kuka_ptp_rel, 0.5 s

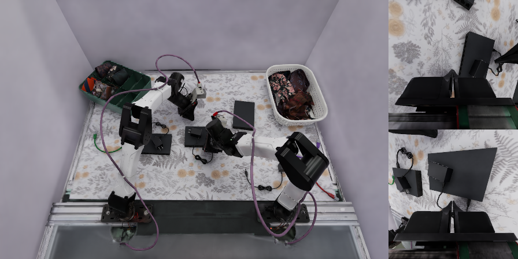R joints 46 97 50 -4 6 47, 275 -8 39, 52 39 -76, 7 -91 -42, 0. L joints -21 139 118 -58 42 50, 428 46 45, -9 -68 -72, -95 -16 27, 0. Camera -188 19 950, 52 2 -85, 0 -100 -2

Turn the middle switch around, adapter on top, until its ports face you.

R: PTP_REL {A1 -0.15, A2 -0.06, A3 -0.09, A4 0.36, A5 -0.36, A6 -0.45}
L: PTP_REL {A1 0.01, A2 -0.07, A3 0.14, A4 -0.01, A5 0.10, A6 0.02}
